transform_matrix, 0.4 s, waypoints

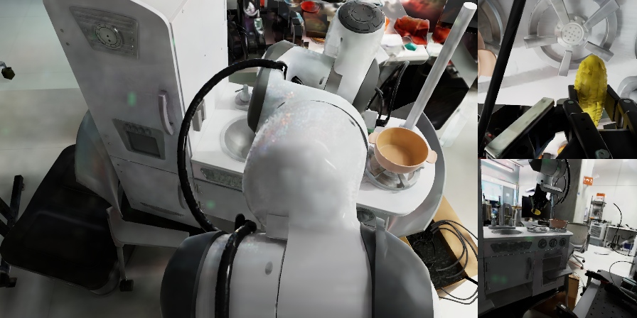R 779 -182 393, 33 -8 -94, 24 97 0, 32. Camera 156 39 1047, 60 -1 -80, -2 -100 0
matrix: -0.915 0.239 0.325 0.779 0.224 0.971 -0.084 -0.182 -0.336 -0.004 -0.942 0.393; gripper: 0.032

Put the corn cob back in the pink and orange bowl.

matrix: -0.870 0.415 0.267 0.727 0.397 0.910 -0.121 -0.299 -0.293 0.001 -0.956 0.412; gripper: 0.000
